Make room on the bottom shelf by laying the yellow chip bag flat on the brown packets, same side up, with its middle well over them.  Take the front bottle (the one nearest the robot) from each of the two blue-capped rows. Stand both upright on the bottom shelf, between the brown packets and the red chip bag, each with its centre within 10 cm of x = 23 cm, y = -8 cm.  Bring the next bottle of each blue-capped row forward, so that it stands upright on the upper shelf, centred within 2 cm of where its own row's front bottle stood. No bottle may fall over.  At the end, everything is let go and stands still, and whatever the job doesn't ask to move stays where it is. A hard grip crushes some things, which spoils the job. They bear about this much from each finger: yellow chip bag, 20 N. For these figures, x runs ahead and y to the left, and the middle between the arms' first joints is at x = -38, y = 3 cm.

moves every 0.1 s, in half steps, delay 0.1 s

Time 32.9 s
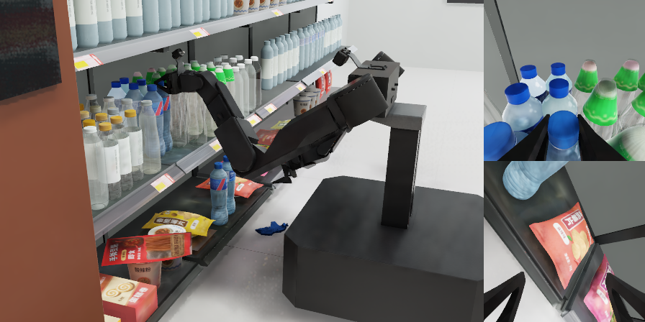C520 R529703770415547523474424560087e609624788 L431594696411514544544500590029e506635623

L521468494
L539470489502500506490
L570470486503500507490
L588472484504502509490
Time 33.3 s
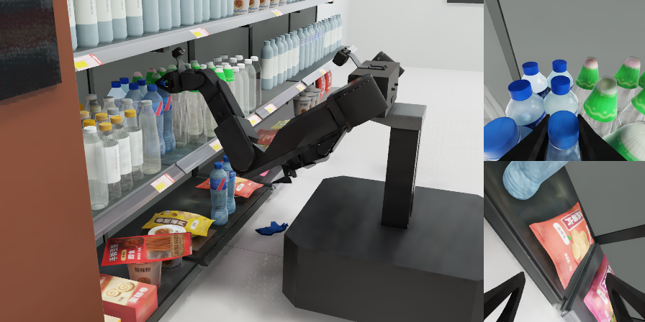C520 R529703770415547523474424560087e609624788 L433594695411517542542499591028e506635623

L597472485504506511490
L593472480504504511490
L576472475502502512490
L560474477502502510490
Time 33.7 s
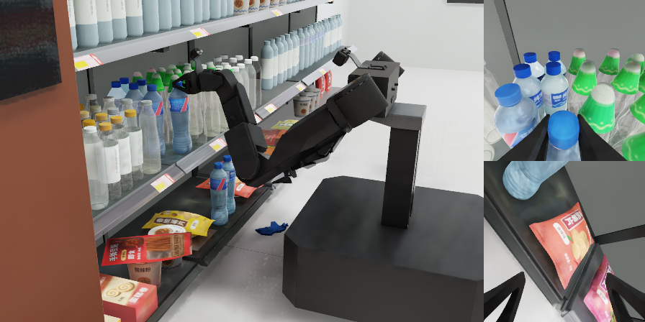C520 R529703770415547523474424560087e609624788 L448594693411517543543499590028e509640621

L537482479504500509490e512518491
L523490487504502509490e514520492
L514500491503500507490
L510508492
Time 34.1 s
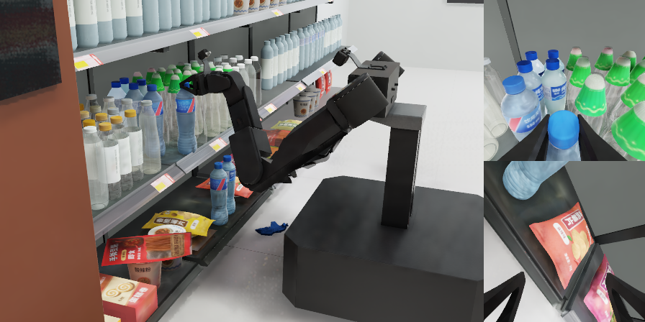C520 R529703770415547523474424560087e609624788 L453594691411515543544500590028e511643620

L510504492501500504522
L509504495501502502522
L509502495501500502520
L509504495
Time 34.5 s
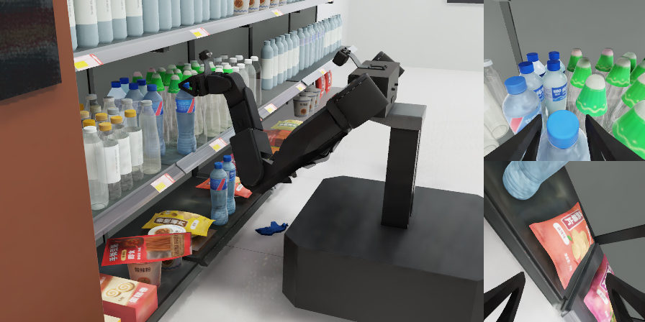C520 R529703770415547523474424560087e609624788 L453594690411513543543501590047e512644620

L509502495
L509502495
L506500498
L524498489
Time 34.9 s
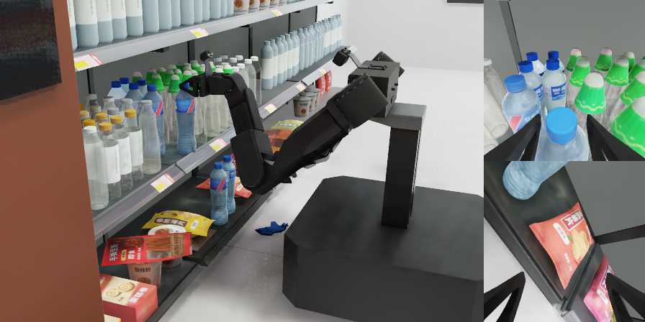C520 R529703770415547523474424560087e609624788 L454595690411513544544500590049e512645619

L542496480
L546490470501504504500
L539488462502508506500
L503496441502514506500
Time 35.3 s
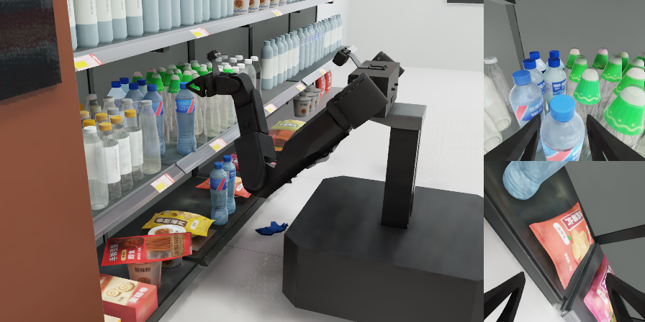C520 R529703770415547523474424560087e609624788 L461594687411512545545499589049e514647616

L472498427504520509500
L439498397504518511500
L435502390506522511500
L427504410503514507500
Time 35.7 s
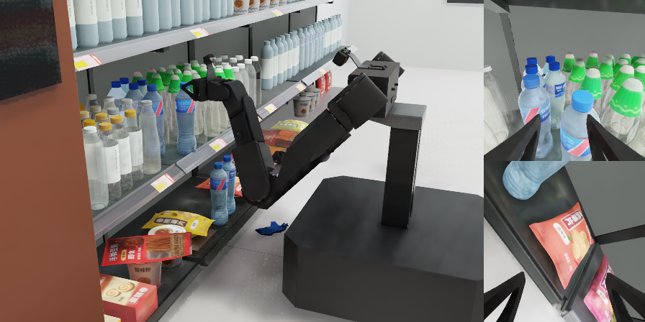C520 R529703770415547523474424560087e609624788 L458592676422503563563499578049e515648599

L418518435501506502500
L418520493
L415520524498498494500
L426506537
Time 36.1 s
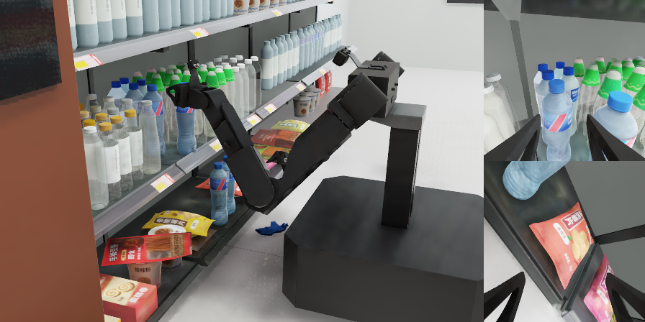C520 R529703770415547523474424560087e609624788 L446593667427498568568500573049e516645587

L444504543
L468510529
L480510514
L489504506
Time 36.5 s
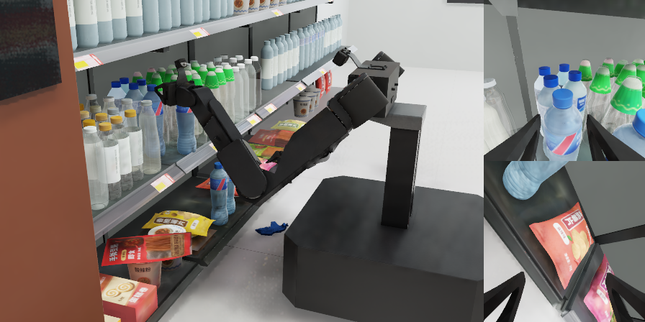C520 R529703770415547523474424560087e609624788 L438593672427499568568500573049e512642591

L491502505
L491502505
L492502507
L494502507
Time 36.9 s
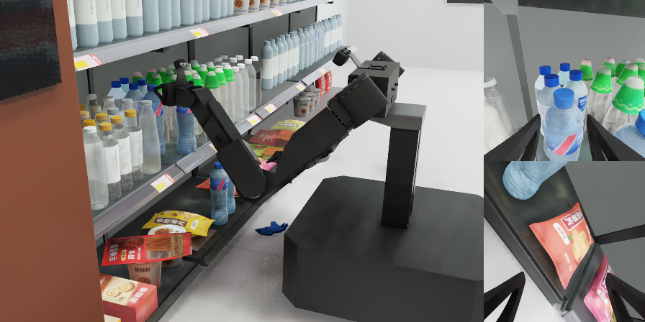C520 R529703770415547523474424560087e609624788 L438594672427500568568500573049e512641592

L498500505
hold
hold
hold
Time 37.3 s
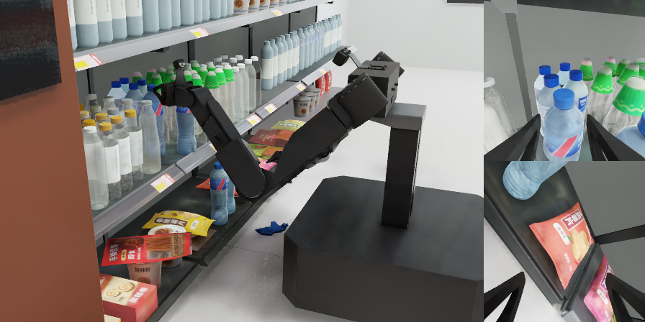C520 R529703770415547523474424560087e609624788 L437594673427500568568500573049e511641593

hold
L489500511
L476500522
L465502532
L460504535
L462508529
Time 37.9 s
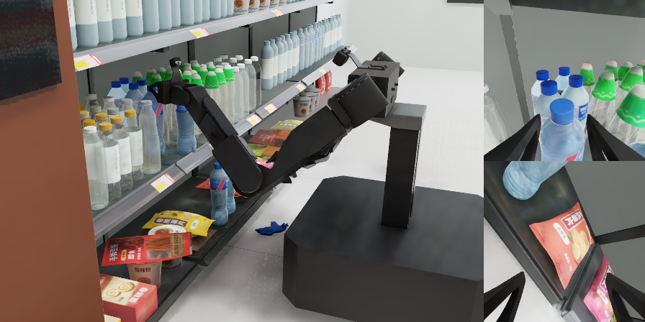C520 R529703770415547523474424560087e609624788 L433593678427499568568500573049e509639596

L466508524
L481508512499500498460
L493506503499500498460
L499504498500500500465
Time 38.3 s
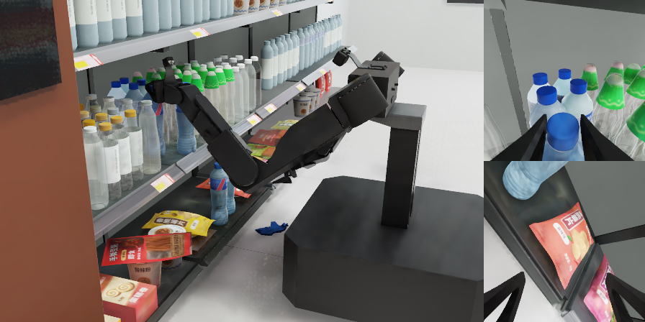C520 R529703770415547523474424560087e609624788 L428594682427500568568500573032e506636600

L499502498500500500472
L499504498500500500472
L499504498500500500472
L499494498
L499486498
L499476498
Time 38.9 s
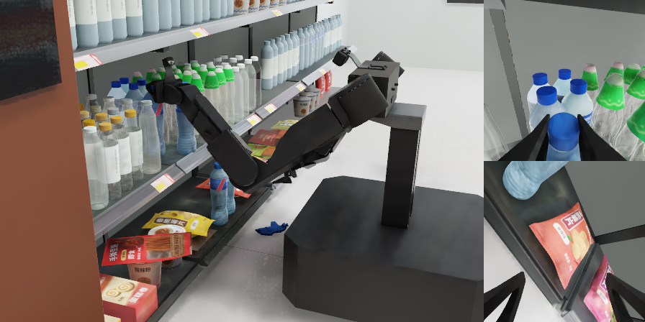C520 R529703770415547523474424560087e609624788 L428594682427500568568500573028e506636600

L499468498
L520468486
L542470475
L572474464502502506490
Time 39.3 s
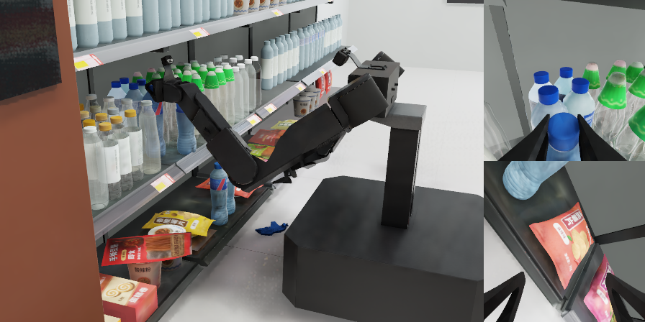C520 R529703770415547523474424560087e609624788 L428594682426503568568500574028e506636600

L589474453505502507490
L580472452504500509490
L567474462504500509490
L543484477503500507490
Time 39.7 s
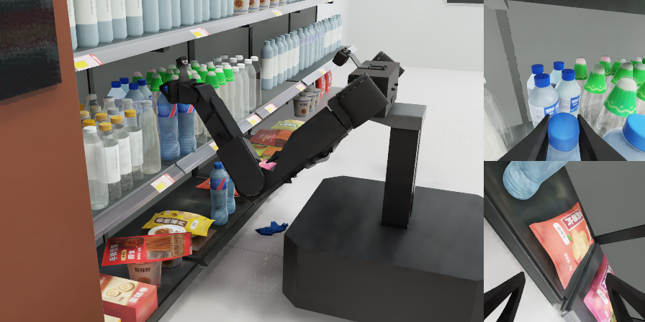C520 R529703770415547523474424560087e609624788 L441594676427503568568499573028e511642595

L523494483503500507490
L509502484
L507508485
L504508483501498502522
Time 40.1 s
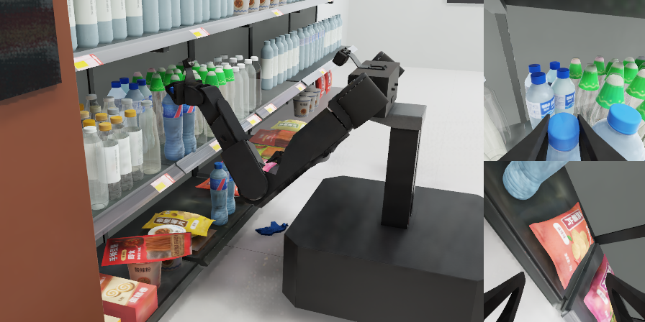C520 R529703770415547523474424560087e609624788 L444594676427500569569499573028e513644594

L503508486498498501522
L501508487498498501520
L501502487
L501502487
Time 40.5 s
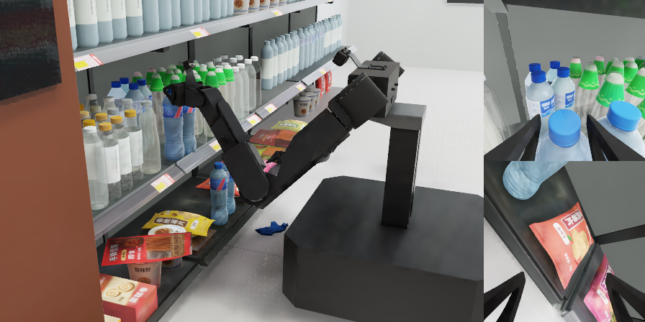C520 R529703770415547523474424560087e609624788 L445595676427500569569499573049e514645593

L501500487
L502498489
L522494474
L541496461
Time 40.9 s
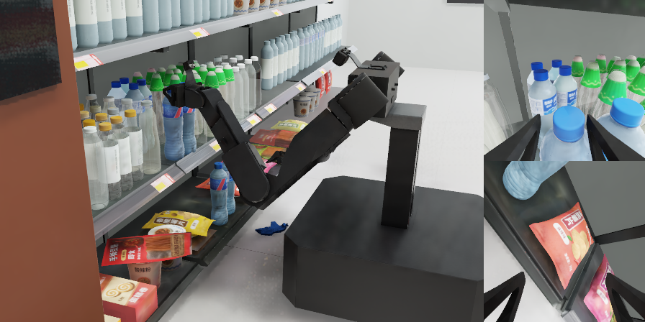C520 R529703770415547523474424560087e609624788 L445595674427500568568500573049e515645591

L563498442
L578494434
L572490441e543526456
L558488455e535520468
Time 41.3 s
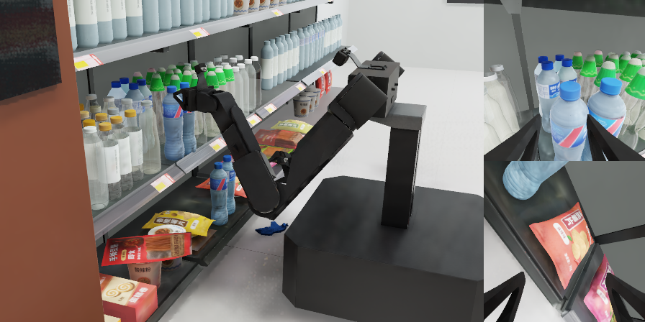C520 R529703770415547523474424560087e609624788 L456596663426501567567500574049e521649583

L531492480
L515496494
hold
hold
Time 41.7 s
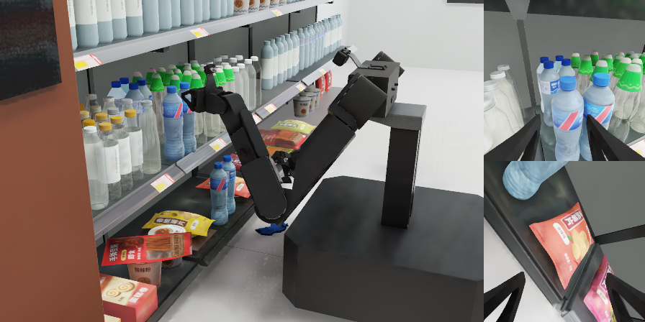C520 R529703770415547523474424560087e609624788 L461595658426500568568501574049e525651580

hold
hold
hold
hold
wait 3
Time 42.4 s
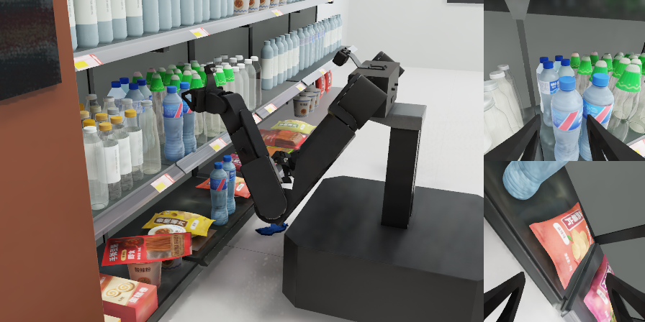C520 R529703770415547523474424560087e609624788 L461595659427500568568501573049e525651580

hold
hold
hold
hold
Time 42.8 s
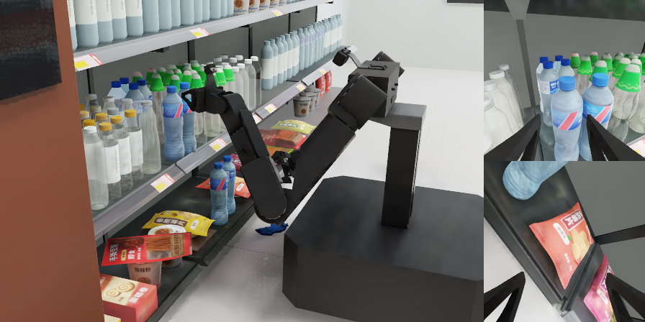C520 R529703770415547523474424560087e609624788 L461595659427500568568501573049e525651580

done
